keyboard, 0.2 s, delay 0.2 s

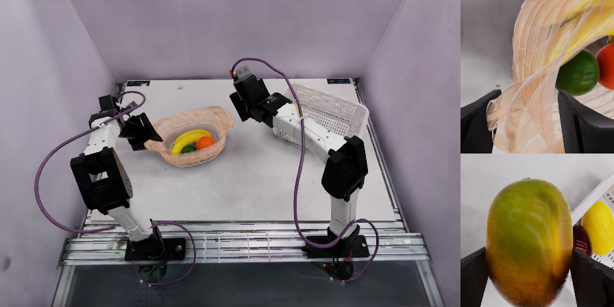R 69 733 626, -5 60 80, 89 -33 31, 67. L -304 831 543, 36 82 44, 83 -50 26, 51. Camera 949, -2 86 51, 100 2 0

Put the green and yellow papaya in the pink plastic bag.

R> a29 r1 s2 i2 q5 x40 L> x40
